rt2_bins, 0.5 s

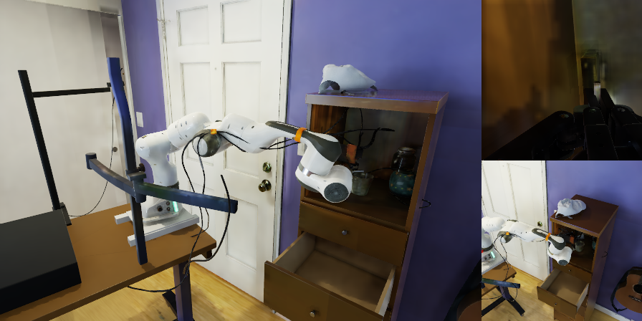R 595 515 -265, -51 86 3, 85 51 -9, 6. Camera 1202 -466 77, -75 58 -31, 61 79 0

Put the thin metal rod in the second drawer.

0 134 111 124 125 129 126 254
